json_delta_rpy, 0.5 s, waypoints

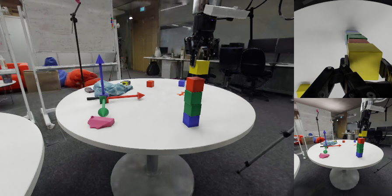R 513 143 252, -1 2 -100, 40 91 2, 51. Camera 236 660 308, 70 -64 -32, -67 -74 0

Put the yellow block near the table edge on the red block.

{"arm": {"position": {"x": 6.3, "y": 7.7, "z": -2.1}, "rotation": {"roll": -1.1, "pitch": -0.7, "yaw": -1.2}, "grip": 0.12}}
